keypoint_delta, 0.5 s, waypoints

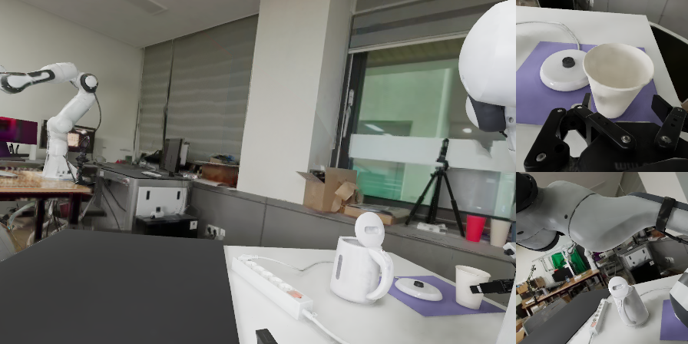R 711 295 855, -30 51 80, 93 -1 36, 88. Camera 357, 0 4 100, 99 -13 0

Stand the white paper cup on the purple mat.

R516430451495496496493500500
